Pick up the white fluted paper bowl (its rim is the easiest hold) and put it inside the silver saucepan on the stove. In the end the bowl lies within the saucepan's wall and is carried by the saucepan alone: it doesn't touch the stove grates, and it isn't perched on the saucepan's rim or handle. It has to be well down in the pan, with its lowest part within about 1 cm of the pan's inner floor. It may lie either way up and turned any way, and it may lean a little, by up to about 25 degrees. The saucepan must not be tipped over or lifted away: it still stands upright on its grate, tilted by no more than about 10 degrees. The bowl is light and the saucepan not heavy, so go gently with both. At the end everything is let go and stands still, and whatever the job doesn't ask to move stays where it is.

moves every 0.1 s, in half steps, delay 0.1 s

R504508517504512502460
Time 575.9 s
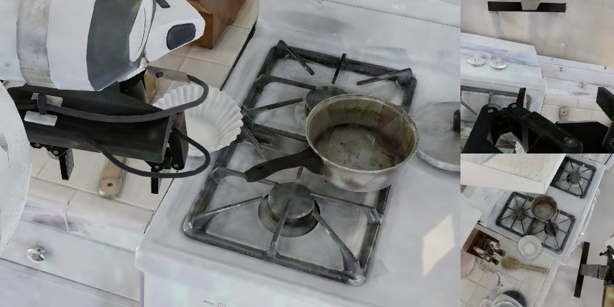C547 R468647378494600499401494513088e459561261

R506518535507526505460
R512534566513548508460
R517550589517566512465
R522560603518578514475
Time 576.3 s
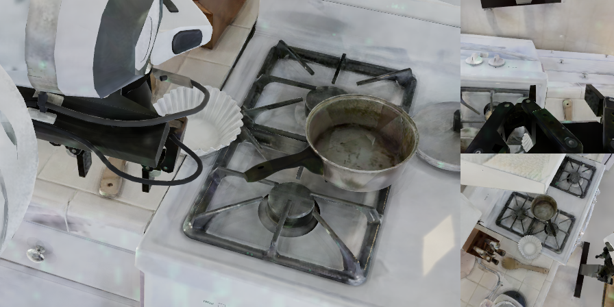C547 R469649384492600505404491526059e459560264

R523566612518584514486
R523568614518586514500
R522570616518588514500
R522572616518588514500
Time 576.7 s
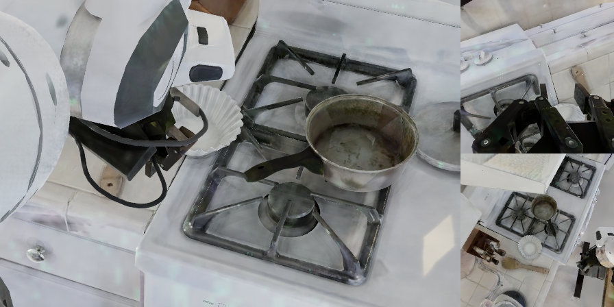C547 R472658400490598520423480561040e459556276

R523572614520588517500
R523576612520588517500
R523578612520588517500
R523582610520588517500
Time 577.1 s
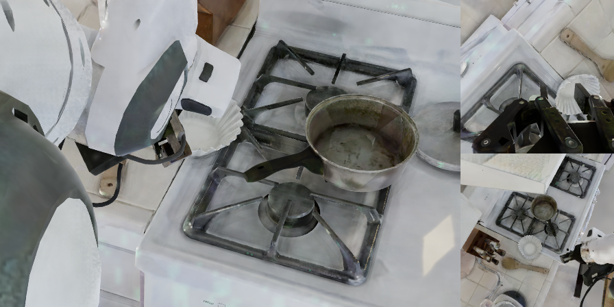C547 R476668416495594534458468585040e460554292

R522576603518582516500
R516558585514562514500
R513546572513550512500
R511534560513540512500
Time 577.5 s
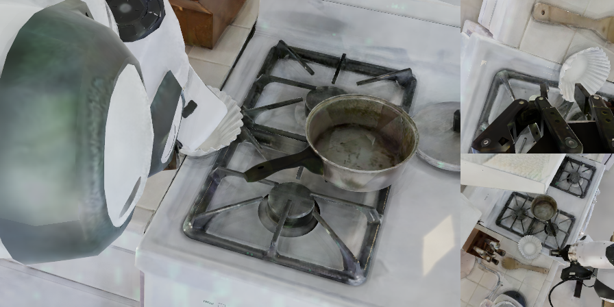C547 R479680427505591542493459591040e464555310

R507526555513536510500
R508530549511534509500
R509530543511532509500
R511530542509532509500
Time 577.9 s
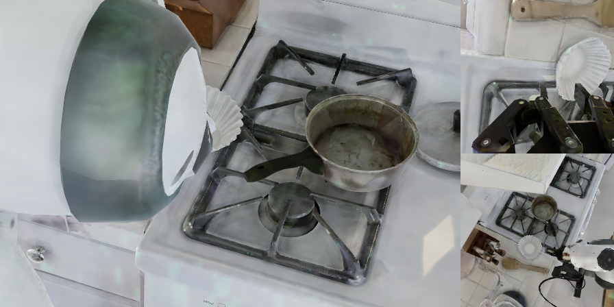C547 R480685432509589545509454589040e469557318

R506522535507522507500
R500510530505514505500
R497500526506508503500
R498496520504504502500
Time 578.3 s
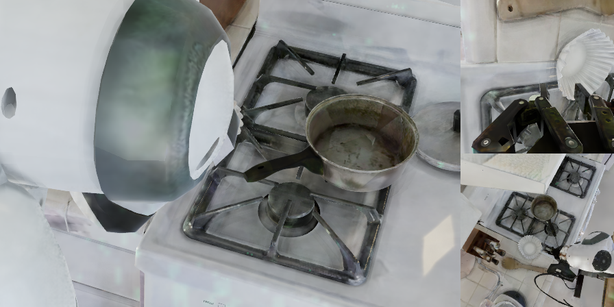C547 R481688435512588545520453586040e472559324

R500494516
R502494514
R501496510
R501498508
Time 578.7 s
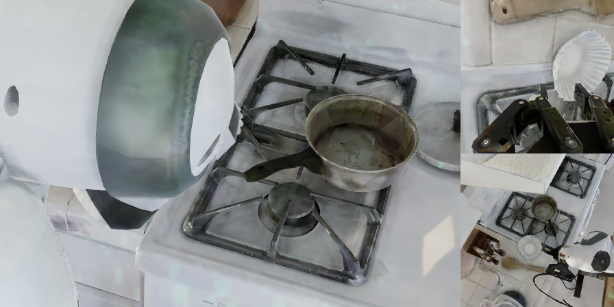C547 R481688436512588546520452585040e472559325

R500500504
hold
hold
hold
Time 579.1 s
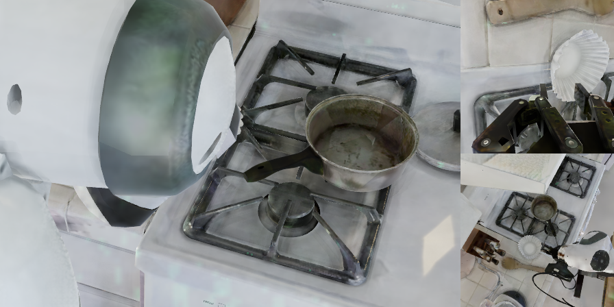C547 R481688437512588547522452585040e472560325

hold
hold
R501516506503498504500
R505532513505498511500
R505552523506498517500
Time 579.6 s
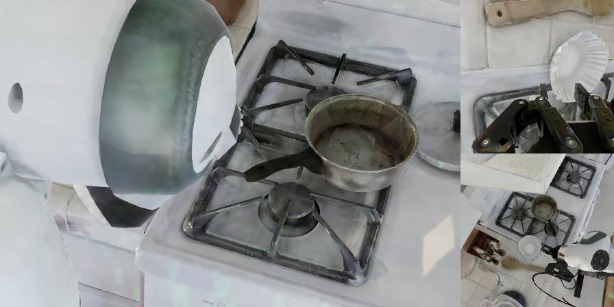C547 R481688438510587548522451585040e473560326

R506568531508498521500
R504566535506498517500
R502560534503498508500
R497542528502498504488
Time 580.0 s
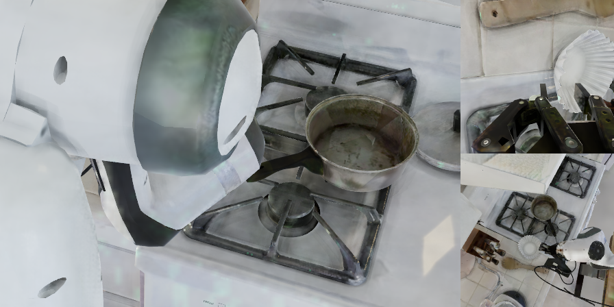C547 R482696441502586550526451583040e476565334

R491526523502498500488
R492510517502500500462
R497502510500502500472
R497500506500504502473
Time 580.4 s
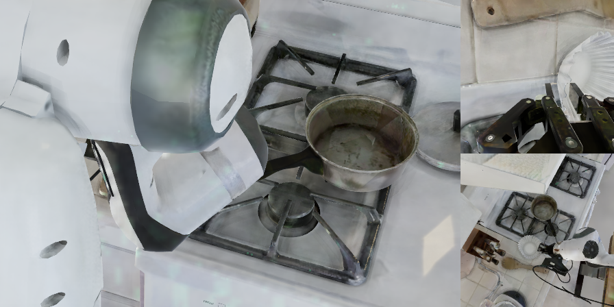C547 R482701443501586551525450583022e475568341

R500498502500504502483
R500500500500504502493
hold
hold
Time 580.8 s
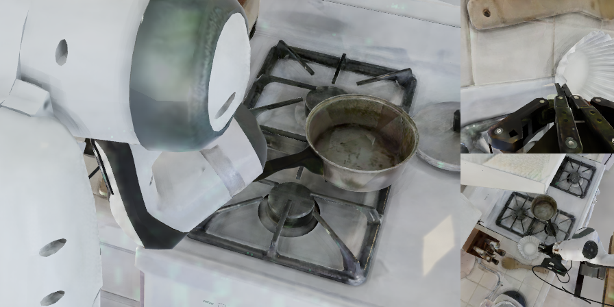C547 R482701444501586551525450583003e474568341

hold
hold
hold
hold
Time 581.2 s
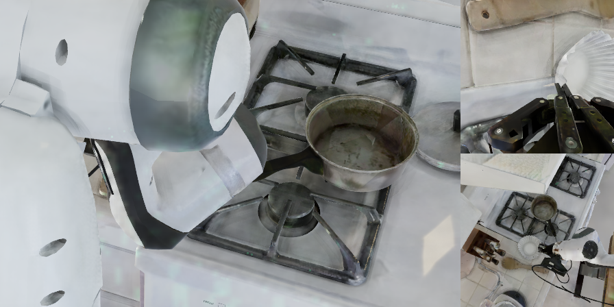C547 R482701444501586551527450583003e475568341

hold
R500488498
R500476498
R502450498
R504426498
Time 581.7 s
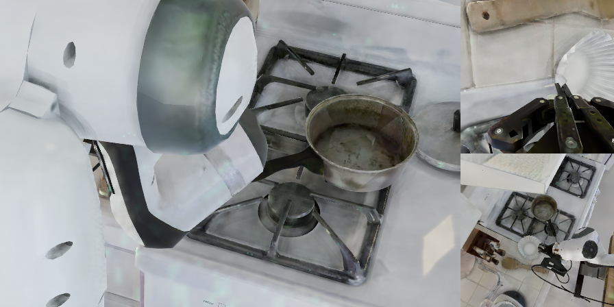C547 R481700444501586551527451583003e476568340

R512404497
R519414492501496494497
R521416480499496494497
R514440471497496494497
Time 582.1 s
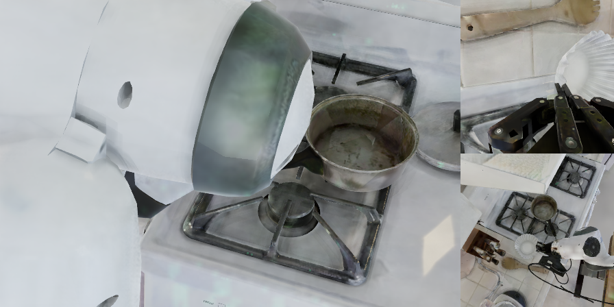C547 R482689447500585552529450582003e483565331

R518440468497496494497
R524438467497496494497
R522454468497496492497
R520476470495496489497
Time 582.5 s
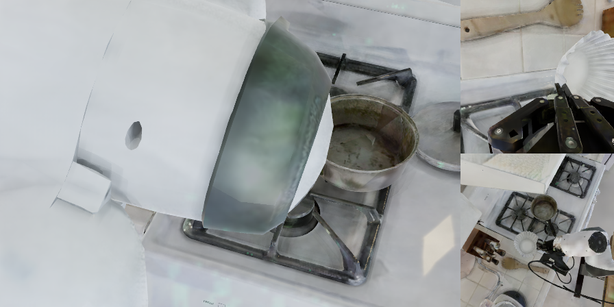C547 R483679447499585553530450581003e484561323

R511496473495496491497
R505504476495496493497
R504504480495496493497
R508504483497496494497
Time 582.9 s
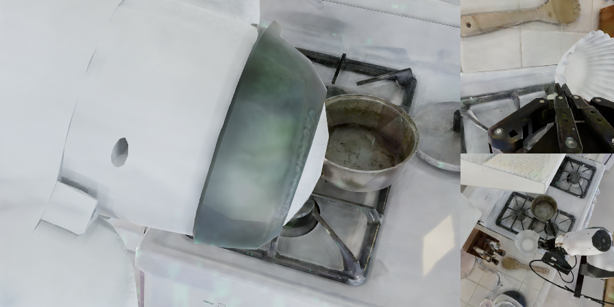C547 R484676445499585552529450582003e483560320

R508502485497498494497
R508502487497498494497
R505500491
R503498494
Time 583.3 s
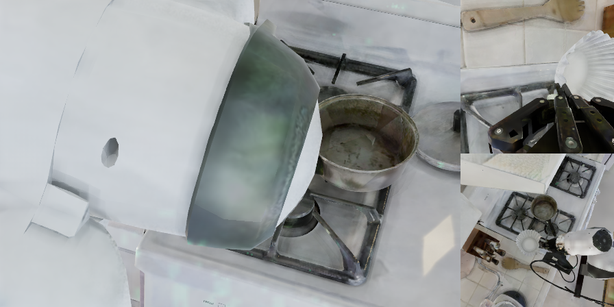C547 R485677444500586551527451583003e482559319

hold
hold
hold
hold
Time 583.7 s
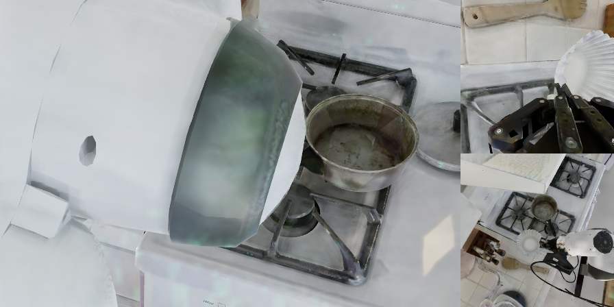C547 R485677443502586551526451583003e480559318

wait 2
R498502504
R514490500
R531478496496500500497
R564470490492500499497
R589464485488498499497
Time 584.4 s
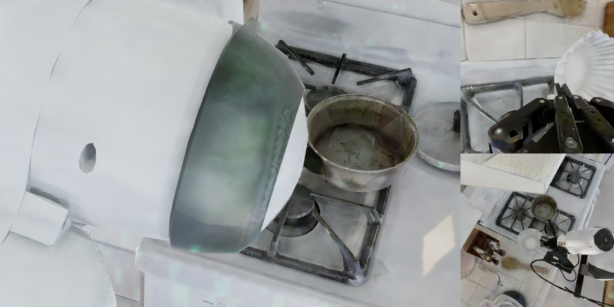C547 R488676442502587549526452584003e481558317

R619462482484498496497
R635460482484498498497
R643464483484498500497
R645470483484496502497
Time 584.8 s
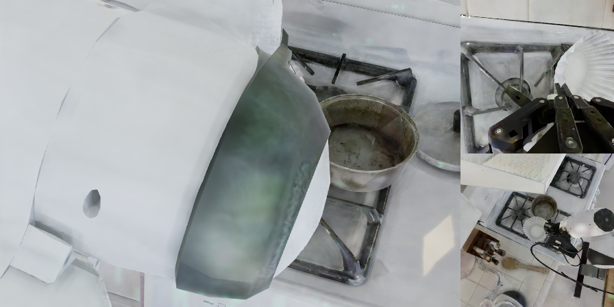C547 R506672437506591540525459588003e484558312

R641478485484496502497
R641486485484496500497
R624496489486496500497
R608502493488496501497
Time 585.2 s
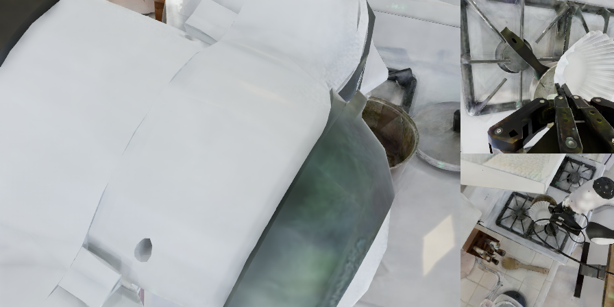C547 R528670432506595531524468592003e491560310

R579506499490496501497
R560508505492496499497
R537506509
R521504511
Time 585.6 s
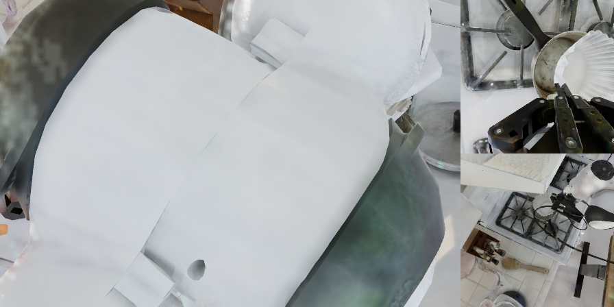C547 R540670430506596527524473593003e497562310

R515502510
R513502510
R513502508
R515502508
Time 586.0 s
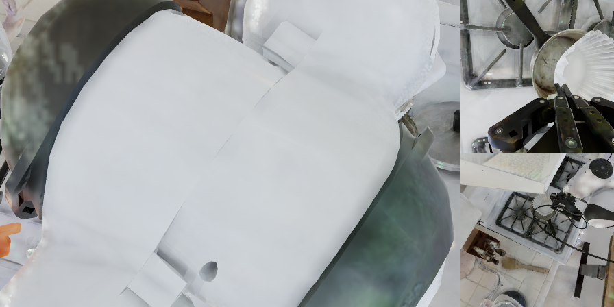C547 R540671430506596526523473594003e498563311

R511502507
R507502507
R503500504
hold
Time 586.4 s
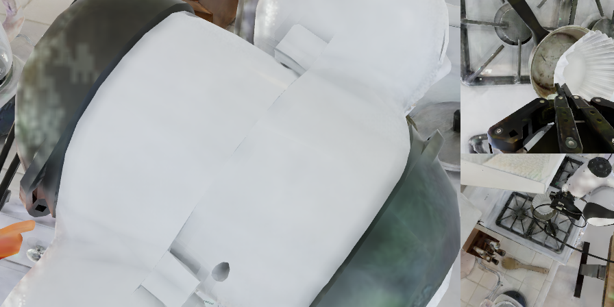C547 R542671431506596526522474594003e499564311

hold
hold
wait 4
R500514498
R502528498502502500497
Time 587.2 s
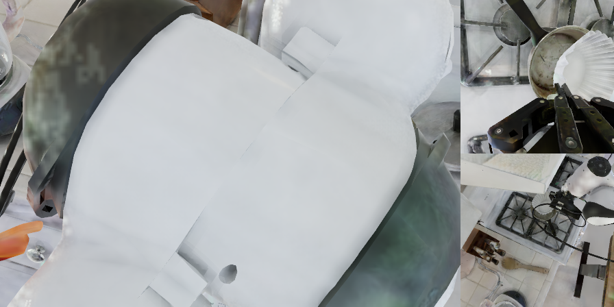C547 R542671431506596526522473594003e500564311

R502550498504502500497
R500562500506500501497
R498556502508500501497
R496554503508500501497
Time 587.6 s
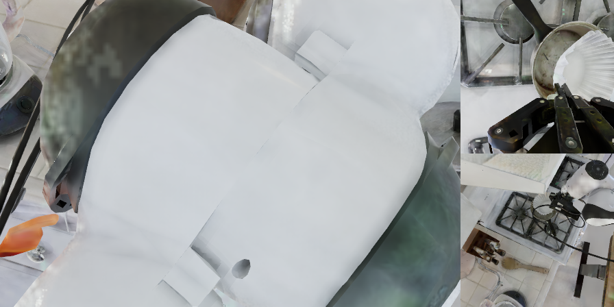C547 R543676430507597525523474594003e502566313

R495546505508500501497
R493540505506500499497
R493534505
R494528503
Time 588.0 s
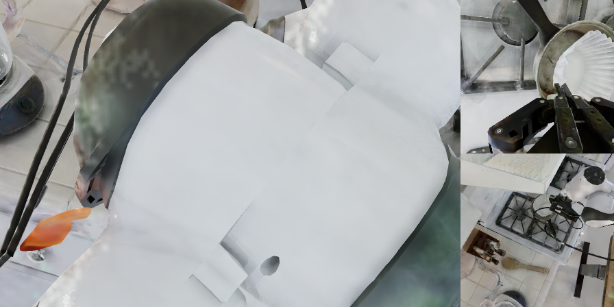C547 R543683430507596526523473594003e505568314

R494526503
R496524502
R496524502
R494520501
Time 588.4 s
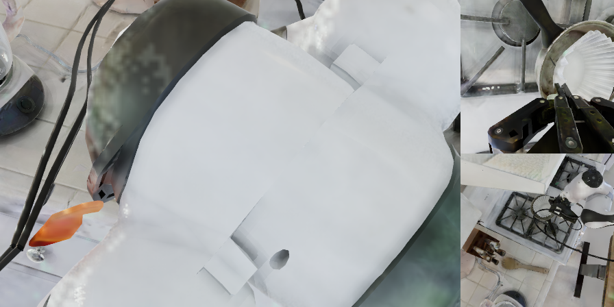C547 R543686431507596526523473594003e506569315

R494518503
R494514503
R494510503
R494508501
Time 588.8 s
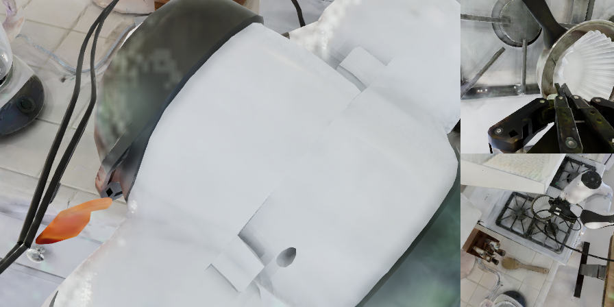C547 R543688431507596526523473594003e507570316

R494506501
R496506502
R494506499
R496504500
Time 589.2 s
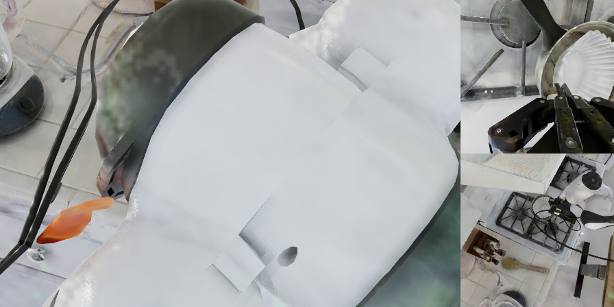C547 R543688431507596528523472593003e507570316

hold
hold
R500500498500500500514
R500500498500500500513
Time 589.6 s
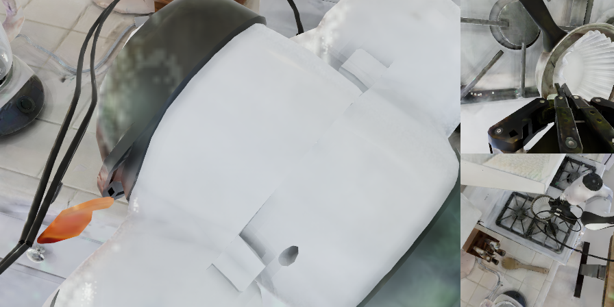C547 R542689431507596529523471593003e507570316

R500500498500500500511
hold
hold
hold
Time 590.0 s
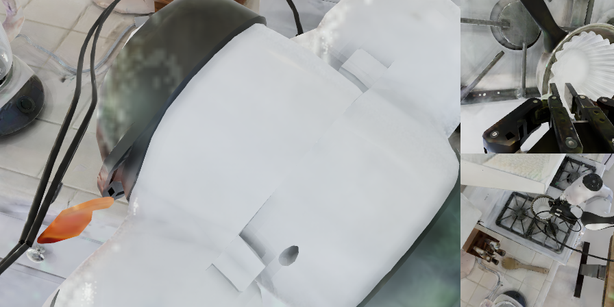C547 R542689431507596529523471593015e507570316

hold
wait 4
R500486496500500500505
R499476492500500500505
R498452486500500500505
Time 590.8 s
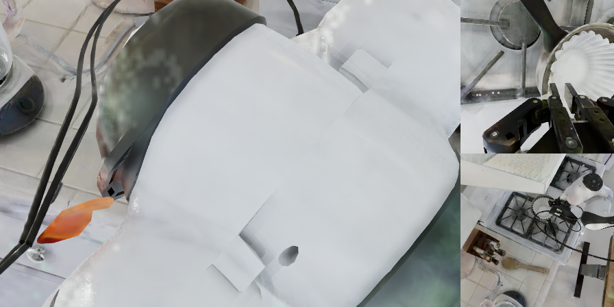C547 R543688431507596529523470593017e507569316

R492434479
R488414468498496500540
R485402458494496499540
R483408454492496499537
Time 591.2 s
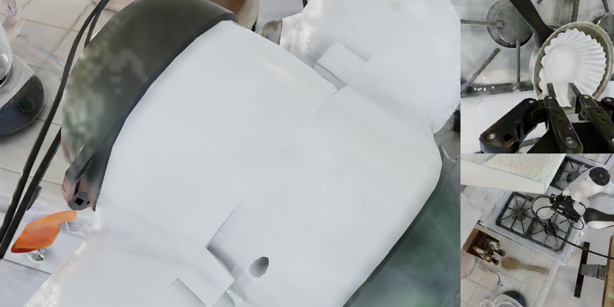C547 R543679431506595532525468591028e502566312

R485420456490496497527
R486454464490496497518
R487480472492496497508
R488496480494494499500
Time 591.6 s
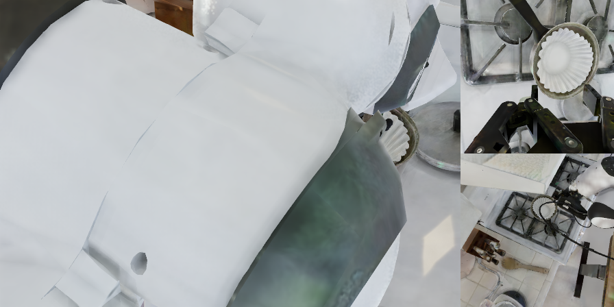C547 R542667427508595531525468592060e491560309

R490500487496494502500
R493498491496494502500
R493496495498494502500
R494496497
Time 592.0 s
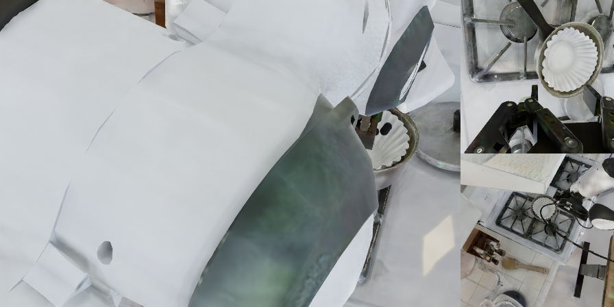C547 R542667425508595529524470592060e488559309

R494496499
R498498500
hold
hold
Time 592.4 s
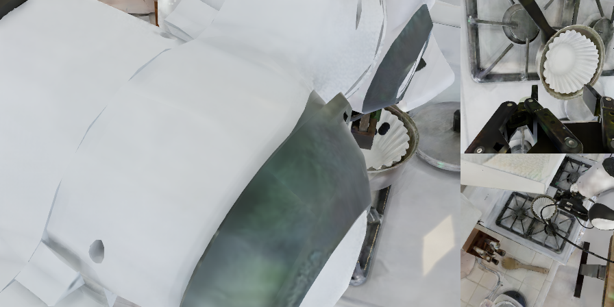C547 R541667424507596529522470593060e488558309

hold
hold
hold
hold
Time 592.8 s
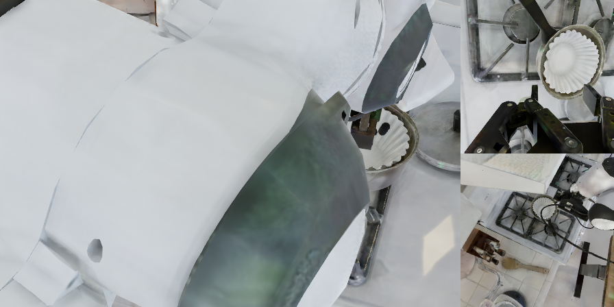C547 R541667424507596529522471593060e487558309

hold
hold
hold
hold
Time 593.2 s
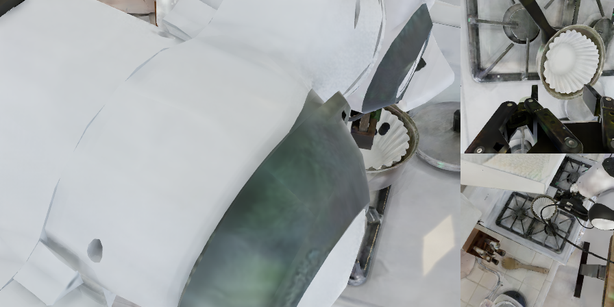C547 R541667424507596529522470593060e487558309

hold
hold
hold
hold
